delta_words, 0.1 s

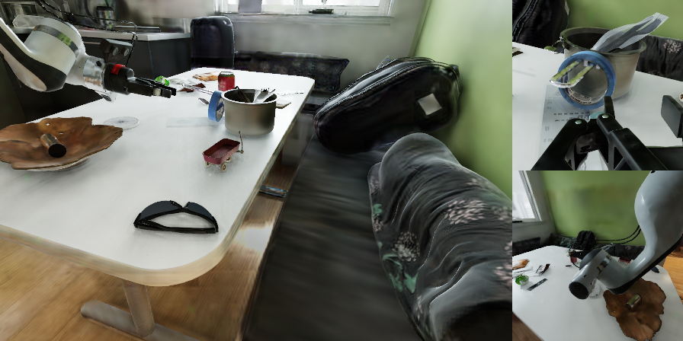R -238 200 770, 98 20 -3, 0 -13 -99, 51. Camera 309, 2 50 86, 100 -4 0

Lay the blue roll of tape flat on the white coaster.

R right 33 down 20 away 10 ccw 1 close 1
